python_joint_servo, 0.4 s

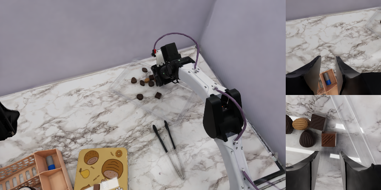R joints 2 147 129 -38 -7 -7, 597 -273 27, 54 13 -83, 18 -98 -4, 37. L joints -6 85 88 -29 5 2, 435 251 336, 89 -17 -42, -19 -98 1, 30. Camera 122 -9 765, 50 -18 -85, -33 -94 0
right.servo_j([0.039, 2.569, 2.248, -0.668, -0.119, -0.116])
right.gripper.move(0.037)
left.servo_j([-0.113, 1.476, 1.544, -0.497, 0.081, 0.028])
left.gripper.move(0.030)

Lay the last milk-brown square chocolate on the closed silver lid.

right.servo_j([0.047, 2.577, 2.243, -0.607, -0.117, -0.118])
